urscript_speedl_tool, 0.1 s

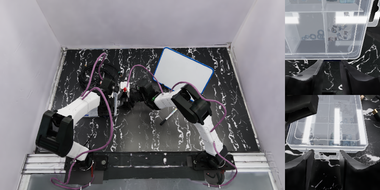R -137 914 489, -97 25 -2, -2 1 100, 42. L -188 910 414, -1 97 23, 100 1 1, 26. Camera 957, -1 86 51, 100 1 0

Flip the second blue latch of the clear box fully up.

speedl(in_tool([0.000, 0.000, 0.000, 0.00, 0.00, 0.00]), a=5) # right
rq_move(168) # right
speedl(in_tool([0.002, -0.001, -0.007, -0.04, -0.71, 0.01]), a=5) # left
rq_move(193) # left
